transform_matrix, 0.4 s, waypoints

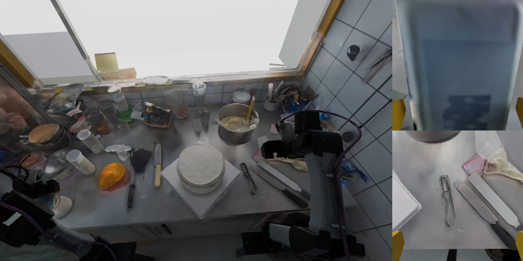R 267 -386 314, 47 0 -88, -1 -100 -1, 93. L 229 643 141, 15 6 -99, 43 -90 1, 93. Camera -75 -54 880, 65 -2 -76, -7 -100 -3
right matrix: 0.884 -0.012 0.468 0.267 -0.016 -1.000 0.005 -0.386 0.468 -0.012 -0.884 0.314; gripper: 0.093
left matrix: 0.891 0.430 0.147 0.229 0.426 -0.903 0.058 0.643 0.158 0.011 -0.987 0.141; gripper: 0.093

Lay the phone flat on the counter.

left matrix: 0.891 0.429 0.149 0.229 0.426 -0.903 0.056 0.643 0.159 0.014 -0.987 0.141; gripper: 0.036
